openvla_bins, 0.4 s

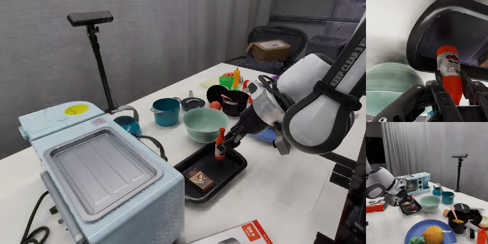R 123 69 661, -50 56 66, -46 47 -75, 29. Camera 498, -1 -84 -54

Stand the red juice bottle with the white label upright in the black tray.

128 130 130 128 128 128 1
